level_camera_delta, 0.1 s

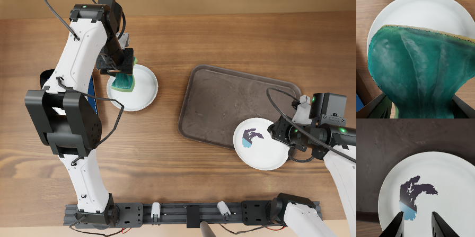R 281 678 177, -21 92 34, 88 33 -34, 26. L -185 658 363, 1 100 -1, 100 -1 0, 49. Camera 790, -1 95 30, 100 1 0

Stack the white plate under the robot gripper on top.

R556501466501497501501 L500500500500500500495
